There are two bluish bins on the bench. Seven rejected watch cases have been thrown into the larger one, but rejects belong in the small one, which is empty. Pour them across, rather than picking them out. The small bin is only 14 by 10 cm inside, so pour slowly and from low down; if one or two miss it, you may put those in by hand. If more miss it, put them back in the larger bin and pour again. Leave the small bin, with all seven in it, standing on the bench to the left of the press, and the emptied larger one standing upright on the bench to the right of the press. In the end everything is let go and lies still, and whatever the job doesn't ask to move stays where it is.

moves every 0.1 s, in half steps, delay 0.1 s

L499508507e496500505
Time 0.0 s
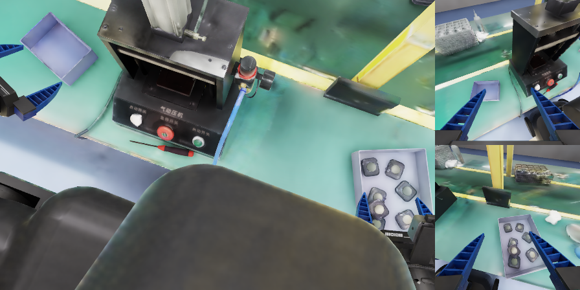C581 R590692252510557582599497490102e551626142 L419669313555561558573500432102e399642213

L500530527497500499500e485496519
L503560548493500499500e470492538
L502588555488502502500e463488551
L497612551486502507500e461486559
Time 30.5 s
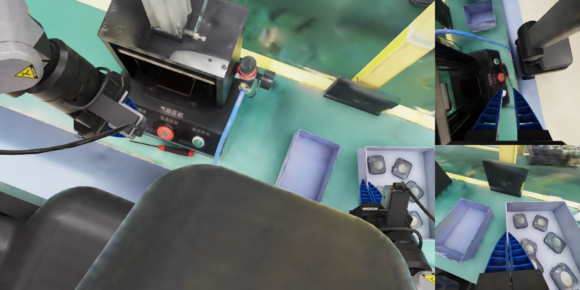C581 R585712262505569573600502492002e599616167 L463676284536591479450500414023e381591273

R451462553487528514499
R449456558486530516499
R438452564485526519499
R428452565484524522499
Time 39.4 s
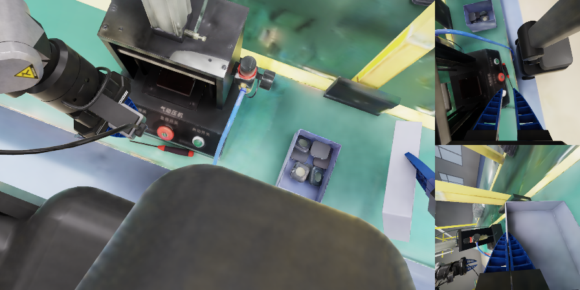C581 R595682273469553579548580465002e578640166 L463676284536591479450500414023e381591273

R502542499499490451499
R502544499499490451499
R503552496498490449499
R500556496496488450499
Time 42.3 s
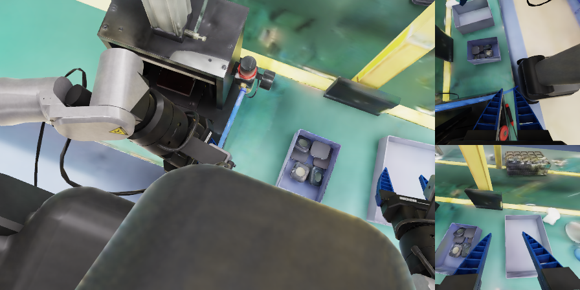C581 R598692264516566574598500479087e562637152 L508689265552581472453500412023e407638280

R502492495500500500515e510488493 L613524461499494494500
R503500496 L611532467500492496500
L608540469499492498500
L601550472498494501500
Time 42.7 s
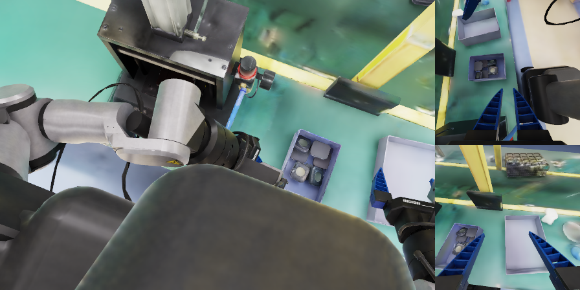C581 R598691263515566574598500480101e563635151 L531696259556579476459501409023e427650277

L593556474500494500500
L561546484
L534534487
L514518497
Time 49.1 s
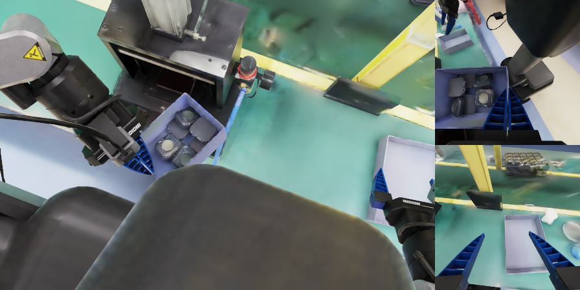C581 R599691263516566574598500479101e563635150 L467672265549568446431493428002e381604270

L407548530496486509498
L407548530496484509498
L408544532497484506498
L407540533497484506498
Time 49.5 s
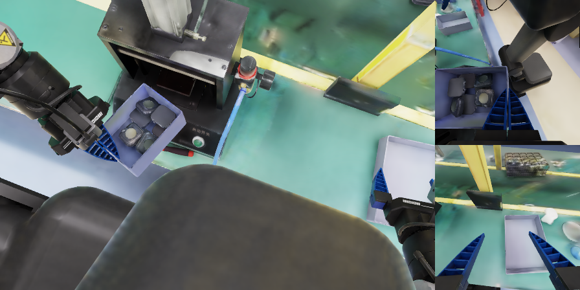C581 R599691263516566574598500479101e563635150 L449682272551570450438490422002e377599265

L407536537498482505498
L409534541501482506498
L411530546503480505498
L413526550504478503498
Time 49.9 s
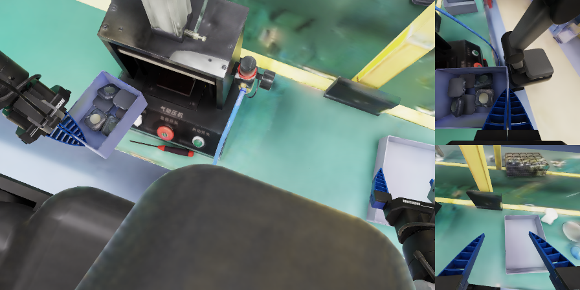C581 R599691263516566574598500479101e563635150 L430689281554573458449489415002e376599262

L421528561508474503498
L432530569509474504498
L449542574511474503498
L459556573511474503498
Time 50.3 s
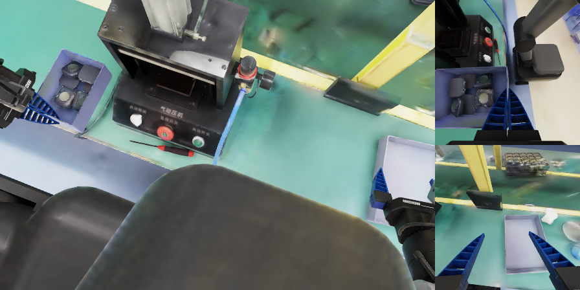C581 R599691263516566574598500479101e563635150 L415697296558577474466494406002e377606261

L472572567509476504498
L479578567510478506498
L489576553506482503498e533558528
L493570538505486502498
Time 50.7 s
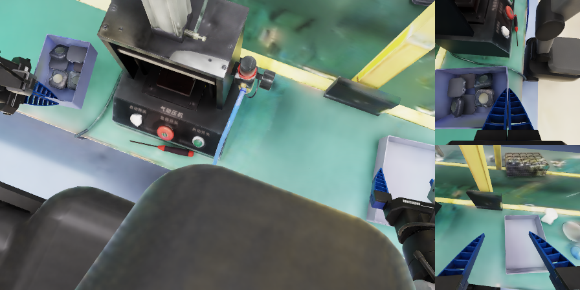C581 R599691263516566574598500479101e563635150 L409713309558581488481499402002e382619264

L499554519503494501498
L503542505
L504524500
L504516498
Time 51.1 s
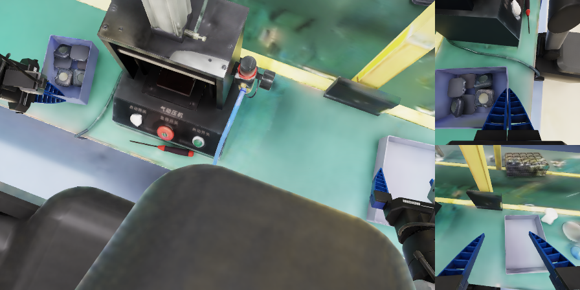C581 R599691263516566574598500479101e563635150 L409722311558581491484501401002e387626268

L501506497
hold
hold
hold
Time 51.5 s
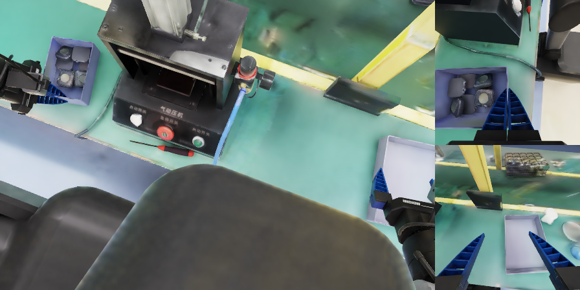C581 R599691263516566574598500479101e563635150 L409723311558581491484501401002e388628269

hold
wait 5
L500500500500500500522
L500500500500500500522
L498500501500500500515
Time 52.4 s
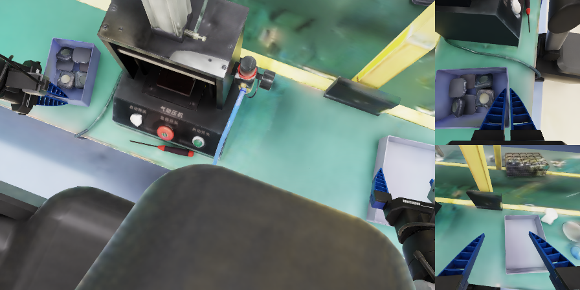C581 R599691263516566574598500479101e563635150 L409723311558581491484501401021e388628268

hold
hold
hold
hold
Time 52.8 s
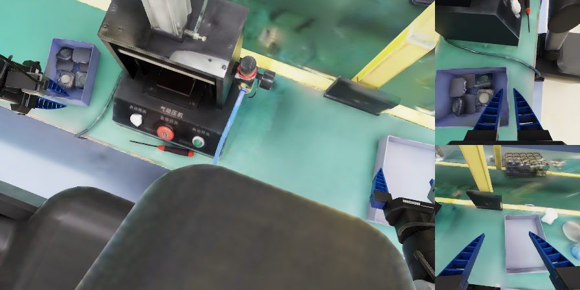C581 R599691263516566574598500479101e563635150 L409723311558581491484501401023e388627268

L496490502
L494478501
L485452501
L479434499
L475418500498500501540
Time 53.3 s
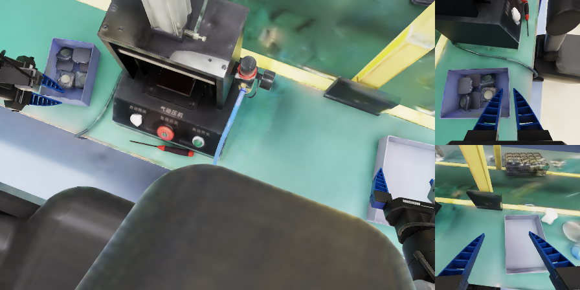C581 R599691263516566574598500479101e563635150 L407714312559581491484501401023e384621267

L477414499498500501540
L478412500501500502540
L480414497501500502540
L485438497498502501532
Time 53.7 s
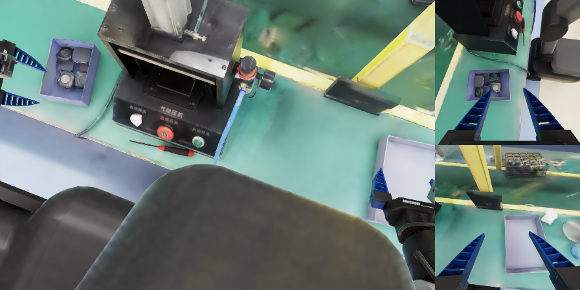C581 R599691263516566574598500479101e563635150 L403695312559581492484501401085e379608264

L489460497498502501516
L495482498e497472504
L497494499e500482504
L497504495
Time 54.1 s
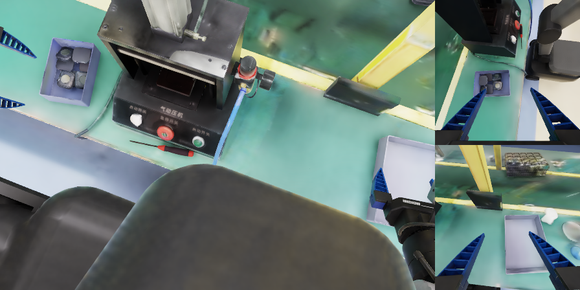C581 R599691263516566574598500479101e563635150 L402690312558581491483500401101e377602264

L499502498
hold
hold
hold
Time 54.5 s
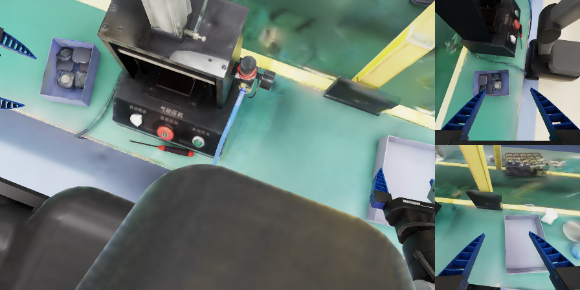C581 R599691263516566574598500479101e563635150 L402690312558581491483500401101e377601264

hold
hold
hold
hold
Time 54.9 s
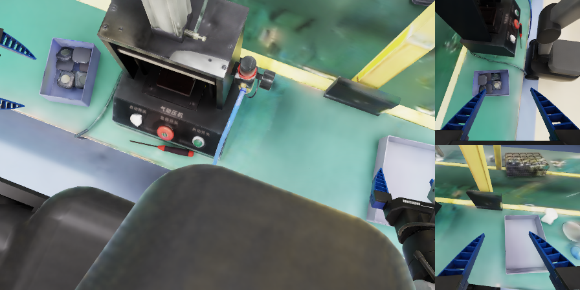C581 R599691263516566574598500479101e563635150 L402691312558581491484500401101e377601264

hold
hold
hold
hold
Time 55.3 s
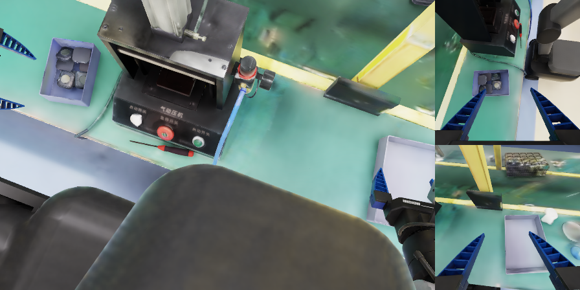C581 R599691263516566574598500479101e563635150 L402691312558581491483500401101e377601264

done
